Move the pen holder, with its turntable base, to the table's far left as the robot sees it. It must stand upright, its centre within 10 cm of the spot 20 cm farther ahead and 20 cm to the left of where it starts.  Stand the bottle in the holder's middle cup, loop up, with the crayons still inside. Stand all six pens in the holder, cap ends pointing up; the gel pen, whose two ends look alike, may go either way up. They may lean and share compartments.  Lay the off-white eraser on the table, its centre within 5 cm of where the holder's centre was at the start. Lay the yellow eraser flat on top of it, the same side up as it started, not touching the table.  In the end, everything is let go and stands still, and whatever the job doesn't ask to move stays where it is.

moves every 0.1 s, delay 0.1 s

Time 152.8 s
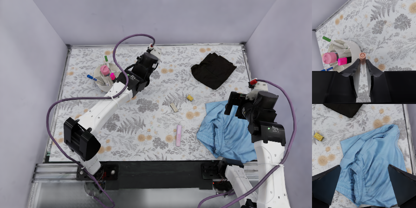C568 R590678318511569572599501484093 L475673365489559580584548475012

L466453536524481493490
L464453536526480492490
L469458531523482493490
L466460530524480492490
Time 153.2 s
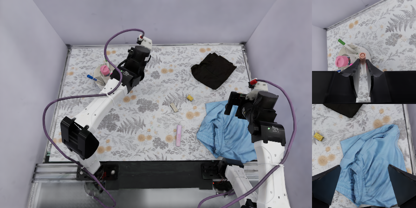C568 R590678318511569572599501484093 L466666373480548585588548493012

L464462528524478492490
L462464527526475491490
L460466525528473491490
L463470521529472491490
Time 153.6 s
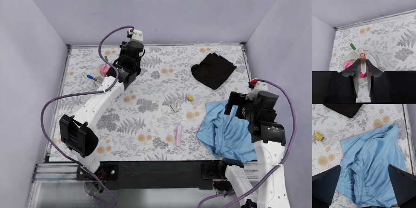C568 R590678318511569572599501484093 L457662380466536587589543517012

L466475516529472491490
L471488511527473491490
L474500507525473492490
L478509504519479494490
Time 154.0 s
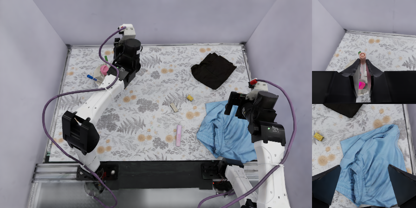C568 R590678318511569572599501484093 L452659383452522585586534539012

L483510502515484495490
L486508500512489496490
L488502500511492496490
L490502501509493497490
